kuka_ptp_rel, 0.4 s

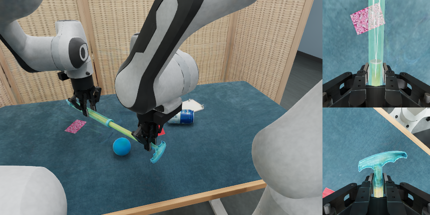R joints 5 -11 32 -160 13 150 123, 308 -32 118, -1 1 -100, -60 80 2, 16. L joints -2 18 -7 -123 3 141 -93, 561 160 113, -1 -1 -100, 61 -79 0, 24. Camera -147 54 543, 82 -22 -53, -26 -97 0

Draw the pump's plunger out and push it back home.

R: PTP_REL {A1 1.12, A2 -1.78, A3 -0.72, A4 -1.65, A5 1.49, A6 -0.18, A7 -1.09}
R: GRIP(0.3)
L: PTP_REL {A1 0.13, A2 0.41, A3 0.12, A4 0.62, A5 -0.01, A6 -0.21, A7 0.27}
L: GRIP(0.0)
